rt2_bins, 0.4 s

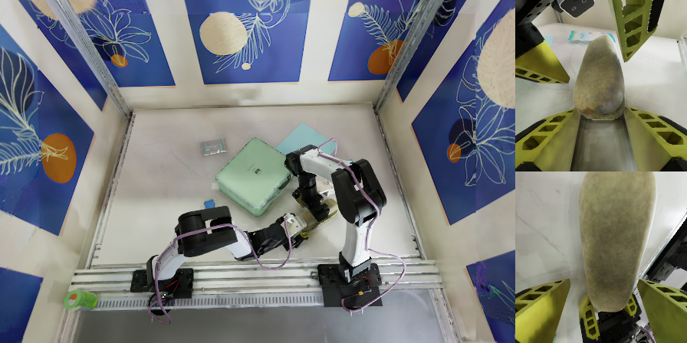R 213 -204 40, -38 -17 -91, -80 -44 41, 86. L 170 -166 9, 46 -79 -40, -86 -51 1, 56. Camera -154 -23 971, 50 1 -86, -3 -100 -2

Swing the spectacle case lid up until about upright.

0 132 131 139 166 61 122 1 128 128 128 128 128 128 121
